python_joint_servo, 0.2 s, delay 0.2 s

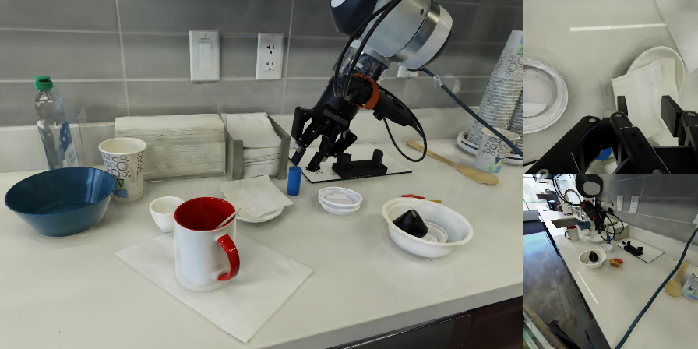R joints -1 17 -5 -117 38 138 -8, 623 15 117, 17 39 -91, 36 83 42, 34. Camera 213 495 401, 66 -60 -45, -64 -76 6
arm.servo_j([-0.009, 0.304, -0.080, -2.051, 0.657, 2.402, -0.137])
arm.gripper.move(0.034)

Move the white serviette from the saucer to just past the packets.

arm.servo_j([-0.124, 0.481, 0.011, -2.015, 0.990, 2.442, -0.495])
